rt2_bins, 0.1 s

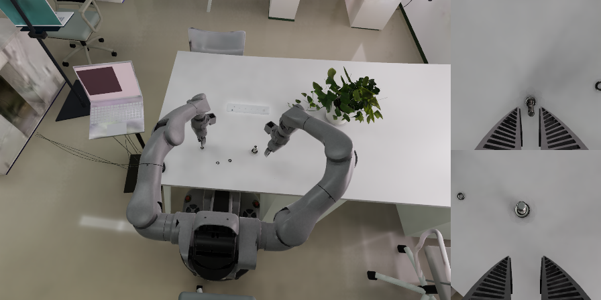R 533 -244 129, 11 8 -99, 65 -76 0, 43. L 601 151 73, 0 0 -100, -80 -60 0, 26. Camera -170 -23 1293, 51 2 -86, 8 -100 3

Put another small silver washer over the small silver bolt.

0 128 128 128 128 128 128 163 125 126 132 128 128 128 200
